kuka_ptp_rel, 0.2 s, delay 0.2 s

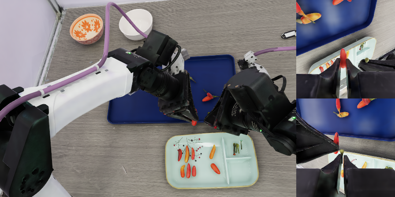R joints 45 88 49 -5 1 56, 258 2 91, 51 51 -70, -1 -80 -59, 4. L joints -30 103 69 -35 24 -35, 275 46 72, 7 -52 -85, -1 -86 52, 10. Camera 0 0 704, 44 22 -87, 10 -97 -20

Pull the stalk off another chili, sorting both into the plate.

R: PTP_REL {A1 1.92, A2 -3.22, A3 -1.28, A4 -4.94, A5 1.69, A6 0.39}
R: GRIP(0.0)
L: PTP_REL {A1 -5.31, A2 -1.37, A3 -2.02, A4 -1.00, A5 -5.32, A6 -3.66}
L: GRIP(7.5)
